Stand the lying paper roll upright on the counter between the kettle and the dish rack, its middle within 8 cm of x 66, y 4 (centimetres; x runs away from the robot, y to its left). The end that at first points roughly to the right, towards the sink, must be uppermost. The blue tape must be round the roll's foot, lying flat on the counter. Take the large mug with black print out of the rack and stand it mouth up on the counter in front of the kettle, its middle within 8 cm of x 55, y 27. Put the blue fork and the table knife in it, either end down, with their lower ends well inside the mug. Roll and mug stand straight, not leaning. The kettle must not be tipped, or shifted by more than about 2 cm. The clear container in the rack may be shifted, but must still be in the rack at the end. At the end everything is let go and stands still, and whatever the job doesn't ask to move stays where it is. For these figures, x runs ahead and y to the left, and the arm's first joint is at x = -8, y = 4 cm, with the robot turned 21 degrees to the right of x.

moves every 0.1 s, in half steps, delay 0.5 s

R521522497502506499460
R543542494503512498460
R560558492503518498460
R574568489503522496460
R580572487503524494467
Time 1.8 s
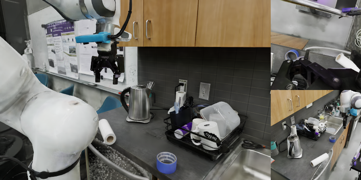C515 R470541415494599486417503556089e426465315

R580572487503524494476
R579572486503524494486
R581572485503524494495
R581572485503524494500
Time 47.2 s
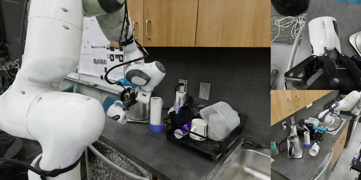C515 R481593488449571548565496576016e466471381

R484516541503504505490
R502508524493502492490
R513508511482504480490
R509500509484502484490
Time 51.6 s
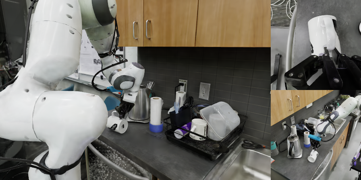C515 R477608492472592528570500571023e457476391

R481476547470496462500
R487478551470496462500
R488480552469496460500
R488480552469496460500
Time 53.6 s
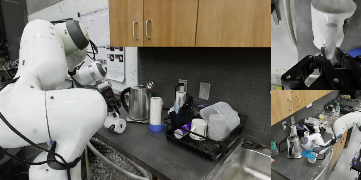C515 R472606495542584467562501579030e431500408

R495502503
R497504499
R498502497
hold
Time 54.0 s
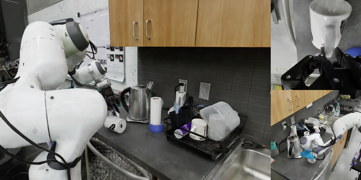C515 R470603498543584467561500579030e431502409

hold
hold
hold
hold
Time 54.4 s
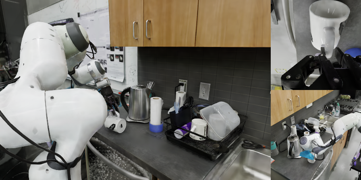C515 R470603499543584467561500579030e431502409

hold
R499500498500500500470
R499500498500500500470
R499500498500500500472
R499500498500500500482
R499500498500500500483
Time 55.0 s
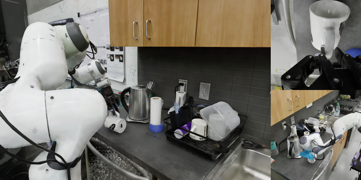C515 R470604499542585467561500579030e431502409

R499500498500500500483
R499500498500500500483
hold
hold
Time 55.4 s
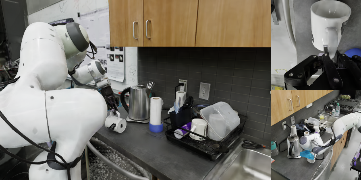C515 R470604499542585467561500579017e431502409

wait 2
R505492493511502512490
R511482487521502525490
R518478483530504538490
R522474478534504545490
R520474475538504548490
R515476473538504548490
R509480475540504547490
R504484475539504545490
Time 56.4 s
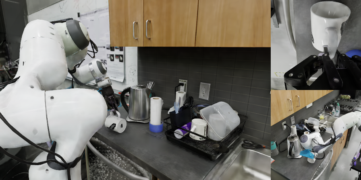C515 R471603499538588471561500579017e432499407

R503490477541504544490
R504494479541504544490
R505500481540504542490
R508508482539504540490
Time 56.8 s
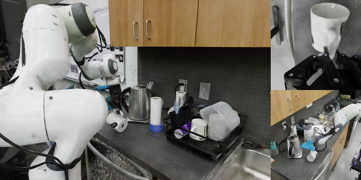C515 R475602497516598486564501577017e440486400

R508516482539504540490
R508526482538504539490
R511538482537506537490
R511550482536506535490
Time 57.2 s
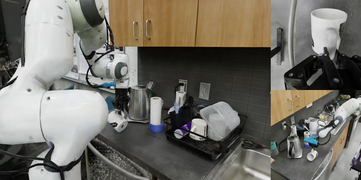C515 R477602495490599507565502576017e450478393

R508566482535506533490
R507580480532504533490
R504594479528502535490
R500606479523502533490
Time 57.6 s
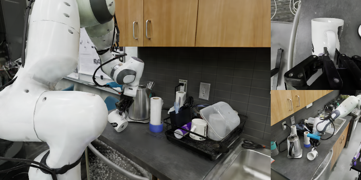C515 R477602494467590528566501575017e459475389

R498614480515500526490
R500500500500500500490
R500500500500500500490
R501492497
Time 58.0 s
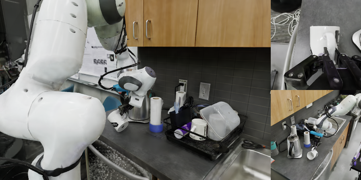C515 R478602494454576546569497572017e465475388

R503492498
R505492497
R505492497
R507492496
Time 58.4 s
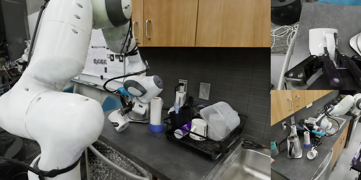C515 R479602495448567554570497572017e469476388

R508492498
R508492498
R506494499
R504494500
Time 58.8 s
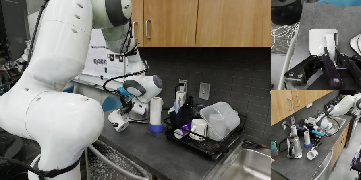C515 R479602495448567553569497572017e469476388

R502496499
hold
hold
hold
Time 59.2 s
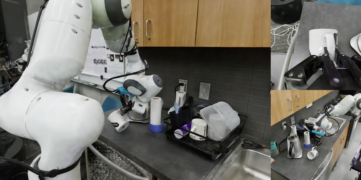C515 R479602494449568552569497572017e469476388

hold
hold
hold
R506500494507500508490
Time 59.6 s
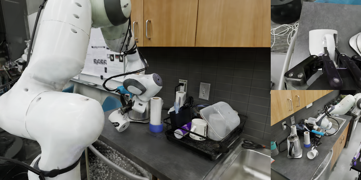C515 R480601494449568552570497572017e469476387

R512502489513500516490
R522506481524500526490
R531506478532500533490
R544514473533500530490
R552522473528500526490
R550528474521500518490
R545532477516500512490
R542544481513500507490
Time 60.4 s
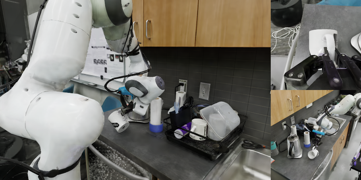C515 R481601491444561556570499572017e472476387

R541554479509500504490
R543564478508500502490
R544574476
R540582478503500498490
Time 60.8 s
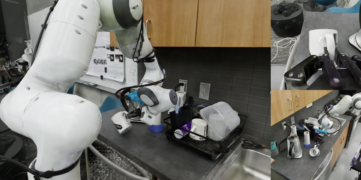C515 R488603485438550561570500571017e478479387

R535588480
R527586487501498497490
R520582491498496497490
R516572496
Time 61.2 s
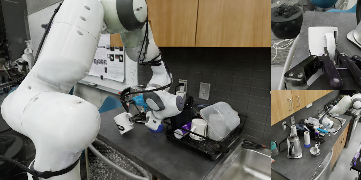C515 R492605481438548562570499571017e482480387

R513564499497496495490
R504554507500496496490
R494546515500496496490
R476542532500496496490
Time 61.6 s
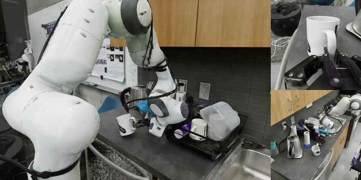C515 R497612477440549563571499570017e485483388

R459538546
R445538561
R440536565
R454534558
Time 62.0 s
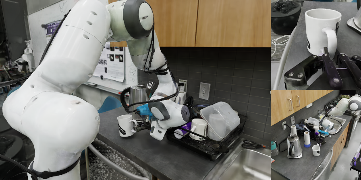C515 R498616476440550562571499570017e486485390

R463534553
R473532547
R480530543
R484530541
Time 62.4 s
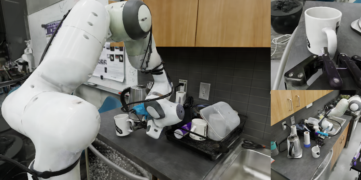C515 R490617482439552560569498572017e484486392

R488530536
R491530533
R491530533
R491530533
